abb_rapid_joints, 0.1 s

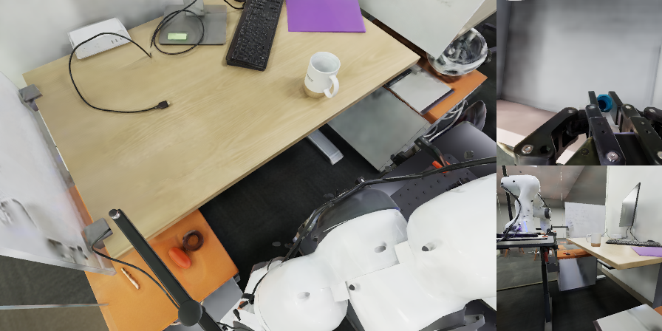R joints 71 101 5 -67 -143 161 22, 122 508 -316, 28 38 -88, 16 -92 -35, 19. Camera 163 445 676, 37 -26 -89, -56 -83 1
MoveAbsJ [70.7,100.8,5.3,-67.5,-142.6,161.0,22.2], vmax, fine, tool0;
g_MoveTo 19.2;

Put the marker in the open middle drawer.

MoveAbsJ [69.7,100.8,5.9,-67.8,-142.7,160.6,21.4], vmax, fine, tool0;
g_MoveTo 0.2;
